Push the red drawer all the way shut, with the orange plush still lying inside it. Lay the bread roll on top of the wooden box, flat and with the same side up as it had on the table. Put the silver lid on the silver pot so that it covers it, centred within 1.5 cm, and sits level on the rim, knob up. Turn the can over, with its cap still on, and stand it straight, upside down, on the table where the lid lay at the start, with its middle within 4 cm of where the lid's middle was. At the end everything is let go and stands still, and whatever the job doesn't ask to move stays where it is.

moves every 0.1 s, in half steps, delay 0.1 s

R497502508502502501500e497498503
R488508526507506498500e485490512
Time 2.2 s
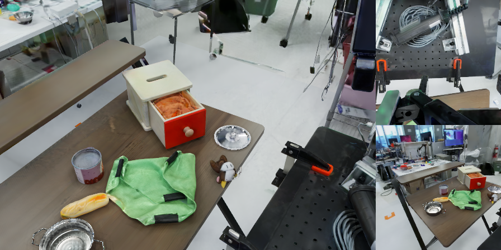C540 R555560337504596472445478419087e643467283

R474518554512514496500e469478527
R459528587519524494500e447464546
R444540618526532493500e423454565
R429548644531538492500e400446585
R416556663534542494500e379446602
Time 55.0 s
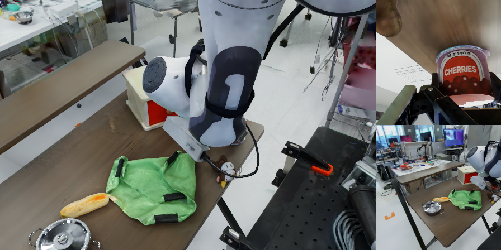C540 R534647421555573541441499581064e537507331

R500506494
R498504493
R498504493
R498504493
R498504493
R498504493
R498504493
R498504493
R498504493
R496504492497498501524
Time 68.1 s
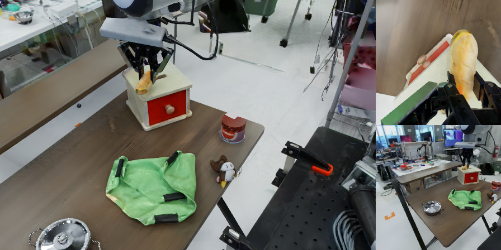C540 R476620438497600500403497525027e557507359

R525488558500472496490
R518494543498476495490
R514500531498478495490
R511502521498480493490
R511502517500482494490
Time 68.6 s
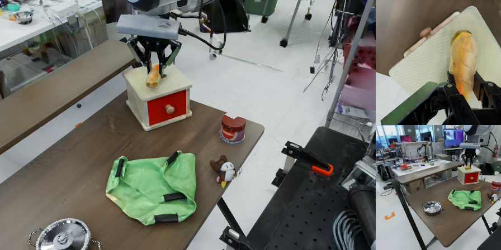C540 R480623447497600500401497514027e558513364

R510498514500484494490
R510494512500486496490
R512492513500486496490
R514498514500486496490
R515498512498486495490
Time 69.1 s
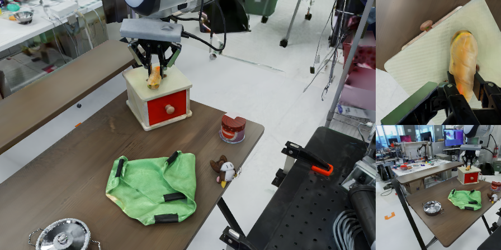C540 R479625449497600500400497509027e558517365

R514498507498488493490
R515498506498490493490
R515498501498492493490
R515498501500492494490
R515498501500492494490
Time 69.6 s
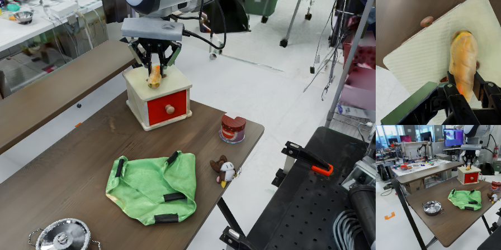C540 R479625450497600500400497507027e558518366

R515498501500494494490
R513498500500496496490
R509498499
R505498498
R503498497
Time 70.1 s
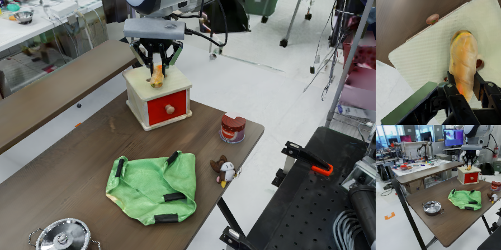C540 R481625450499600500400499504027e558518366

R503498497
R503498497
R503498497
R503498497
R503498497
R503498497
R503498497
R501498496
R501498496
R501498496498500499524
R501498496498500499524
R501498496498500499524
R497494501500500500516
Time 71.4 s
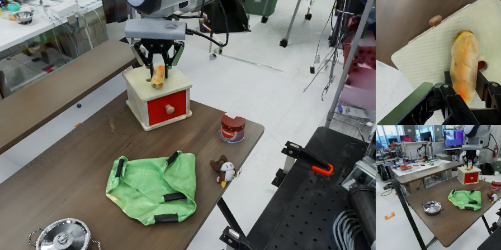C540 R482626449501600499400501505043e558518366

R492492504501500503507
R492490504
R492490504
R492490504
R494492504
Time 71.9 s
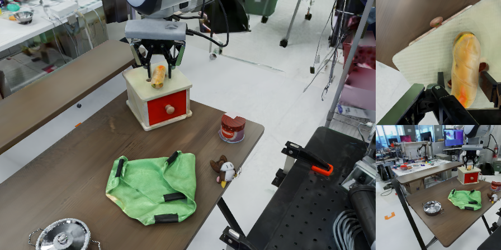C540 R482625449500600499400500505050e558518366

R496496505
R497500503
hold
R497476501
R497448501
R497422501
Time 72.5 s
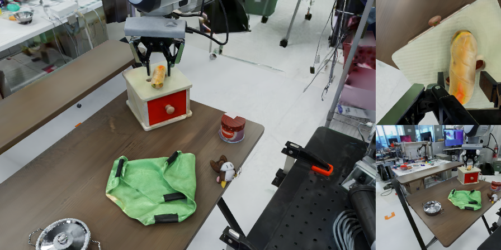C540 R481623450499600500400499505050e559516365

R501406498
R505428491
R509458488
R509488486
R510506485
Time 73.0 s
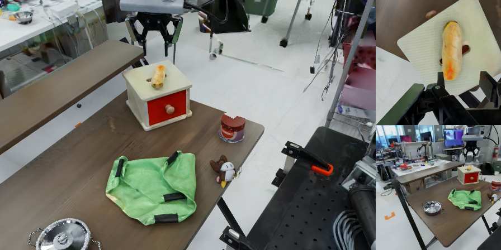C540 R480610452498600502400498504050e559511364

R510510485
R507508486
R506504489
R503500492
R502496494
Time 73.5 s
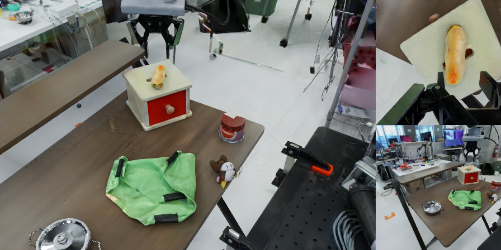C540 R481612450500600500400500505050e560511364

R501496496
R501496498
R501496498
hold
hold
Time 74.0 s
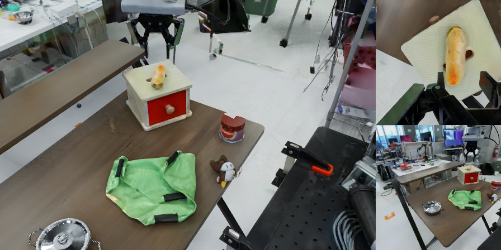C540 R481611450499600499400499505050e560510364

hold
hold
hold
hold
hold
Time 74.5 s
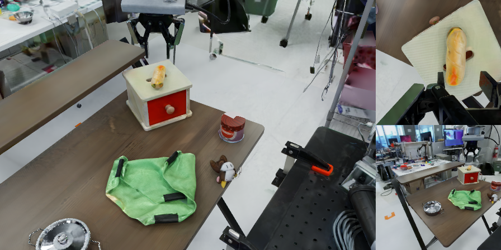C540 R482611450500600499400500505050e560510364

hold
hold
hold
hold
hold
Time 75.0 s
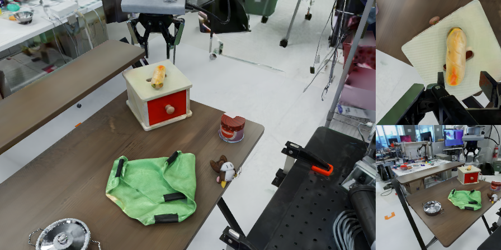C540 R482611450500600499400500505050e560510364

hold
hold
hold
hold
hold
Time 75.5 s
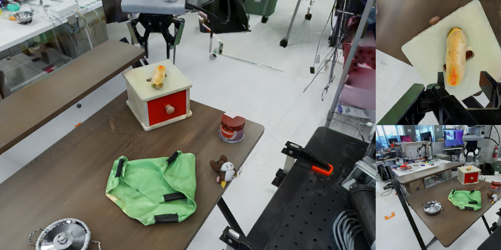C540 R482611450500600499400500505050e560510364

done
